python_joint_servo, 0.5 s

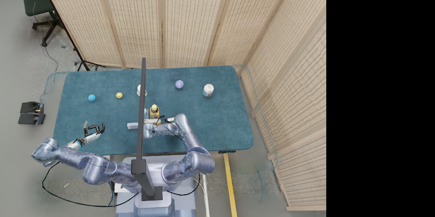R joints 84 -121 40 -68 45 112 24, 375 -136 75, 92 17 -35, 8 -97 -25, 71, tips -38 86 123, -49 144 131, -50 72 89, -62 74 75, -78 69 66. L joints -23 -71 23 -58 118 98 89, 327 348 189, 99 4 -10, 0 -94 -34, 83, tips -18 72 135, -8 142 154, 16 64 116, 31 67 102, 47 63 92. Camera -169 -46 1322, 46 -2 -89, -3 -100 0
right.servo_j([1.471, -2.113, 0.706, -1.192, 0.782, 1.956, 0.424])
right.gripper.move(0.071)
right.move_thumb(-0.038, 0.086, 0.123)
right.move_index(-0.049, 0.144, 0.131)
right.move_middle(-0.050, 0.072, 0.089)
right.move_ring(-0.062, 0.074, 0.075)
right.move_little(-0.078, 0.069, 0.066)
left.servo_j([-0.405, -1.239, 0.394, -1.014, 2.068, 1.706, 1.553])
left.gripper.move(0.083)
left.move_thumb(-0.018, 0.072, 0.135)
left.move_index(-0.008, 0.142, 0.154)
left.move_middle(0.016, 0.064, 0.116)
left.move_ring(0.031, 0.067, 0.102)
left.move_little(0.047, 0.063, 0.092)

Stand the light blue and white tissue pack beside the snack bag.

right.servo_j([1.457, -2.173, 0.632, -1.116, 0.812, 1.813, 0.598])
right.gripper.move(0.025)
right.move_thumb(-0.039, 0.085, 0.123)
left.gripper.move(0.089)
left.move_thumb(-0.018, 0.072, 0.134)
